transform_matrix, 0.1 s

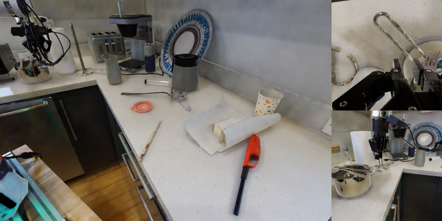R 440 524 153, 7 13 -99, -84 55 2, 24. Camera 67 -597 405, 68 48 -55, 57 -82 0
matrix: -0.542 -0.838 0.067 0.440 -0.828 0.545 0.132 0.524 -0.147 0.016 -0.989 0.153; gripper: 0.024

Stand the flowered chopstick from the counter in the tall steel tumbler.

matrix: -0.560 -0.822 0.103 0.426 -0.813 0.569 0.126 0.466 -0.162 -0.013 -0.987 0.152; gripper: 0.025
